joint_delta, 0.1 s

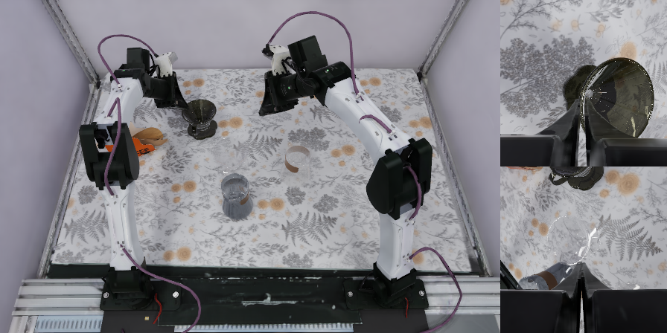R joints 25 116 113 -45 -27 8, 424 -8 217, 33 68 -65, 57 -70 -44, 0. L joints 2 137 121 -43 34 2, 548 231 89, 45 -55 -71, -29 -84 47, 4. Camera -160 11 953, 49 2 -87, 0 -100 -2

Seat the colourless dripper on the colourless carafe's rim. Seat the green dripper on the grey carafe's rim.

R502500475518489484516 L502487520496492495496
